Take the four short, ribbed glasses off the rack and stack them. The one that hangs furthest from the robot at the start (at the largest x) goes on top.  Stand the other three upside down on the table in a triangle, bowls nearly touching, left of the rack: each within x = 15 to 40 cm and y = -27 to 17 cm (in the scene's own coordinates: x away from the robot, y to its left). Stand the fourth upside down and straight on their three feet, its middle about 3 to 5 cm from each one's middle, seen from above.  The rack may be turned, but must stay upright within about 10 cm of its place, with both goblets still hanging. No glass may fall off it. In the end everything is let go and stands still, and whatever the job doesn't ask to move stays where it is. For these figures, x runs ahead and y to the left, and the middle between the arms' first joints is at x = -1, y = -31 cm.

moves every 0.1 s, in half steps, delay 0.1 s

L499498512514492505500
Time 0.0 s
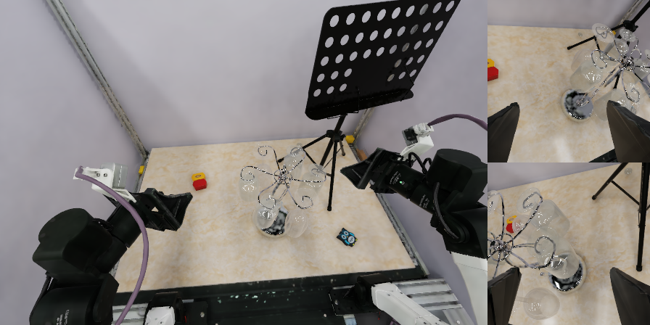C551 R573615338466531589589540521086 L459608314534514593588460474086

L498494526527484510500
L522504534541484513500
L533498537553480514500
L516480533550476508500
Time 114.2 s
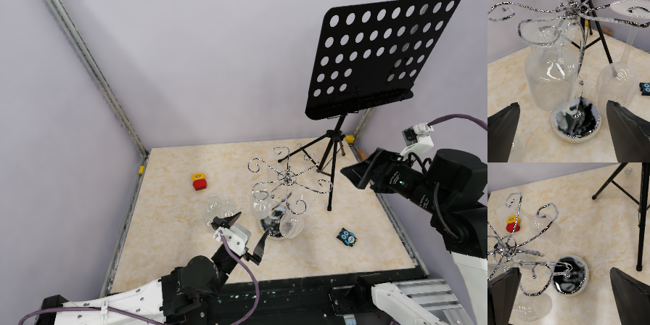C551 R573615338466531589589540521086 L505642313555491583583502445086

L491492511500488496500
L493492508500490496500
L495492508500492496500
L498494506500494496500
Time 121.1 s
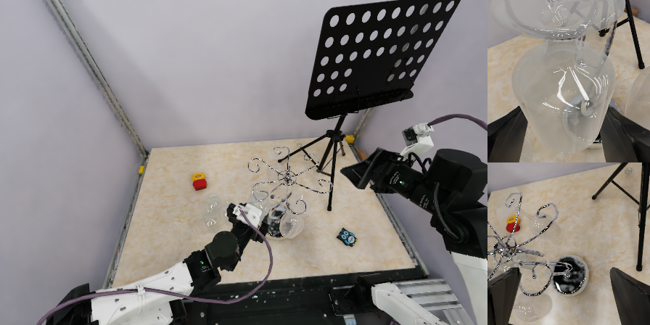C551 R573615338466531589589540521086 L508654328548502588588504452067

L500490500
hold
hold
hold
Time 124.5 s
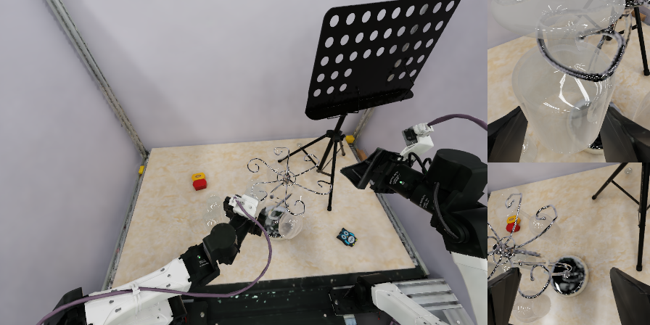C551 R573615338466531589589540521086 L506651331544504590590502456067

L500510502
L500508502
L502506500
L502504500
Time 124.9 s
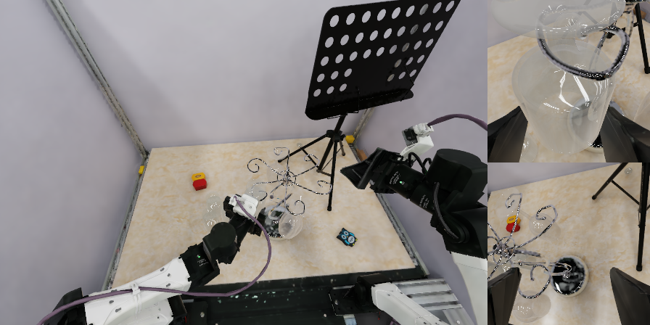C551 R573615338466531589589540521086 L505652331544505589589502455067

hold
hold
hold
hold
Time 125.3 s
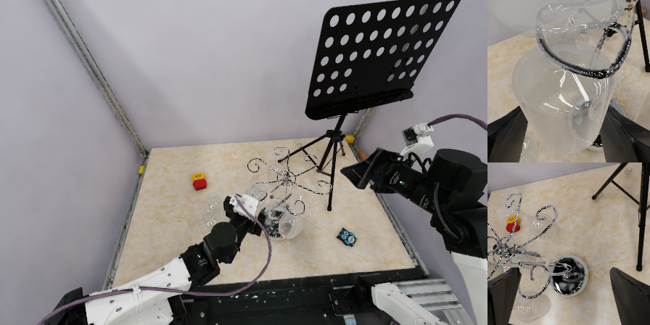C551 R573615338466531589589540521086 L505652332544506589589503455067

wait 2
L500498504500498502490
L499498510500498506490
L499498510
L498500506
L498504502
L498504500
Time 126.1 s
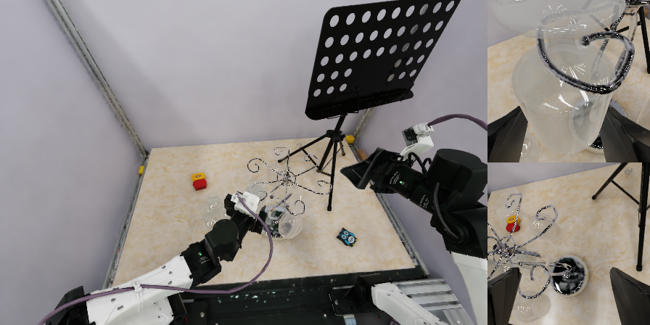C551 R573615338466531589589540521086 L506652333544507590590503456067

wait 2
L508506503498504502490
L514506505496506502490
L516506505496506500490
L518506503494510500490
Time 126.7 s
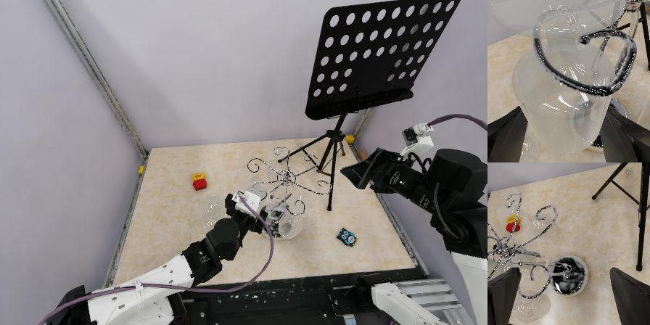C551 R573615338466531589589540521086 L506653333544509589590504456067

L520504499494512498490
L522500496494510496490
L525496492494506494490
L523496490495502492490
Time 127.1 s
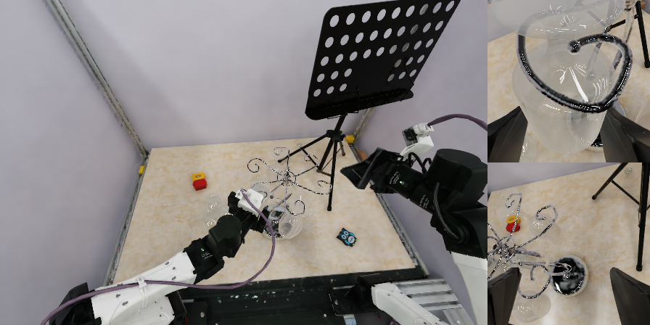C551 R573615338466531589589540521086 L508653334546511588588504453067

L517496491496502494490
L511498491496502494490
L504498496
L504498496
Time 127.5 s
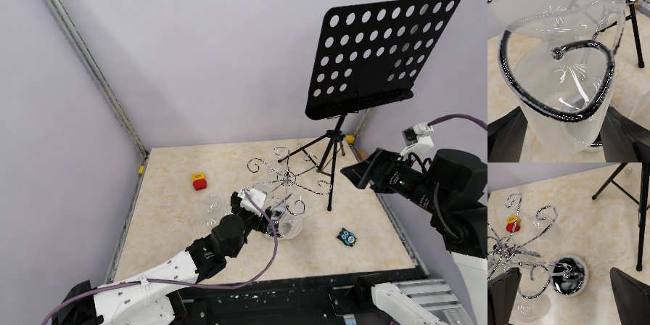C551 R573615338466531589589540521086 L510653333548511587588502452067

L504498496
L504496496
L502498498
hold
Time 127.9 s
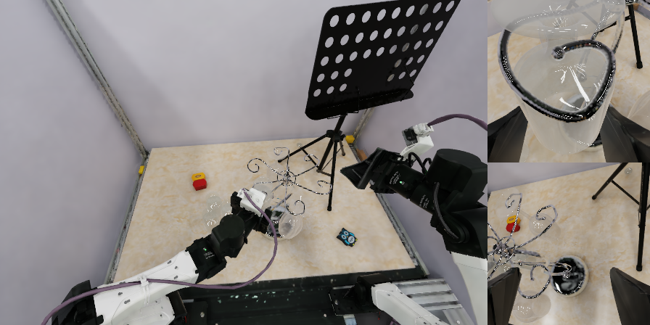C551 R573615338466531589589540521086 L510653333548511587588500452067

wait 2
L504496502502504500490
L508494503504510500490
L510496501502504500490
L514498497498498498490
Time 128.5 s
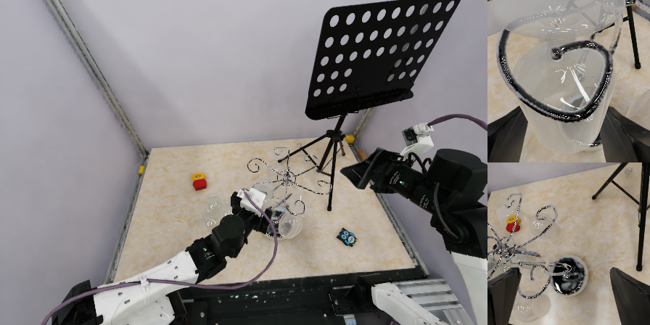C551 R573615338466531589589540521086 L511653333549511586587500451067

L512498499
L506498500
hold
L496500504
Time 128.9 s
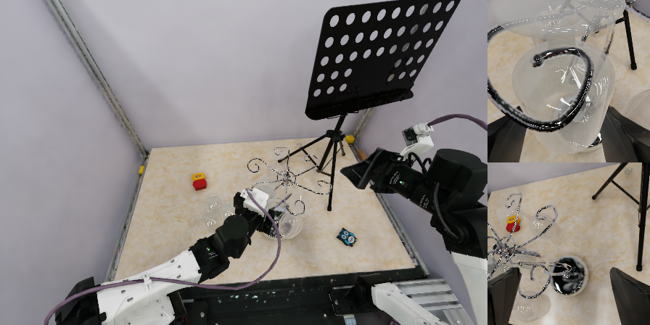C551 R573615338466531589589540521086 L513653332549512587587499451067

hold
hold
L506508494502498494490
L515516487503496490490
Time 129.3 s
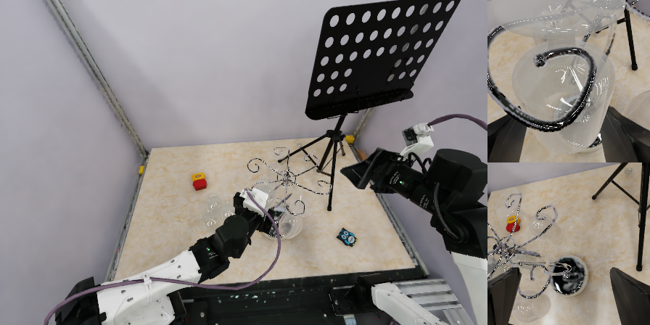C551 R573615338466531589589540521086 L513653332548512587588498452067

L518518475507488492490
L514522467510480499490
L502524472510480507490
L489518483511480513490
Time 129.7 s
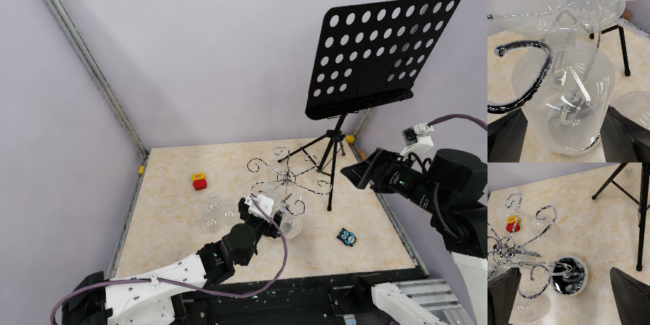C551 R573615338466531589589540521086 L518653328546507589589496454067

L475510492511486517490
L469506492511490519490
L473512480509502519490
L478514466507514517490
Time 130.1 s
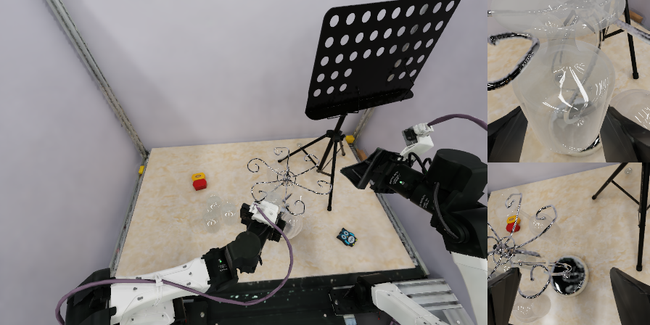C551 R573615338466531589589540521086 L517652327540505592592501460067

L473518458503518510490
L471524456499520508490
L471532456495518508490
L469534458496516506490
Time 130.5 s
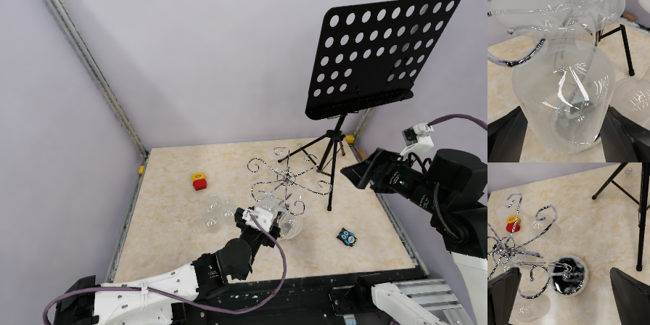C551 R573615338466531589589540521086 L513650322544503590590502456067

L467532463498516504490
L464534467498514502490
L470530468504526498490
L480526466508540495490
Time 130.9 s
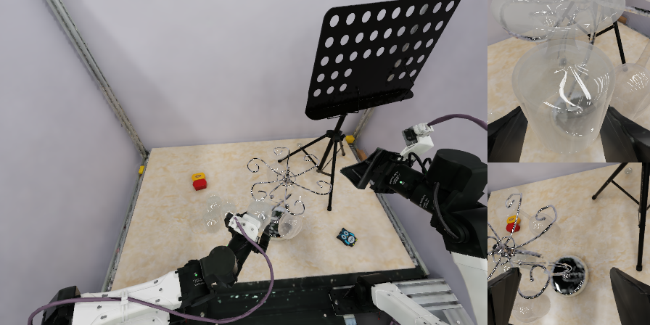C551 R573615338466531589589540521086 L508649317550500587587498450067

L474526474515550491490
L467518486519554485490
L466526503519554489490
L471538514514554495490
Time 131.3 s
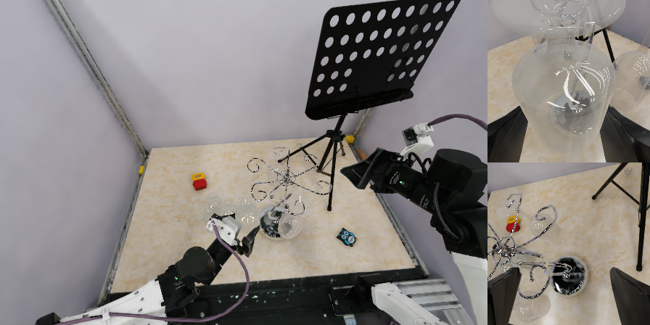C551 R573615338466531589589540521086 L500650319560492580580496440067

L479552518512556501490
L496548502508554503490
L500542502507552509490
L497534510509546513490
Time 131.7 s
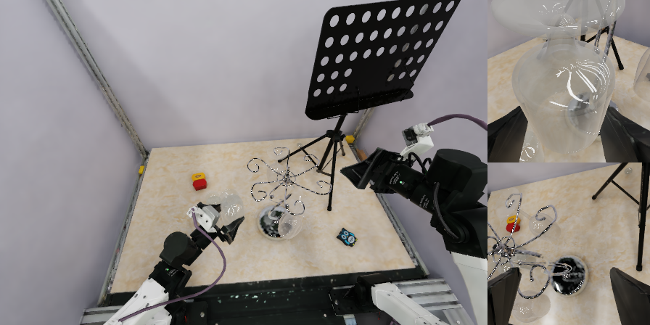C551 R573615338466531589589540521086 L491656328568490572572497431067

L482528525513540515490
L480520525513530513490
L480516523513530513490
L476508522515530511490
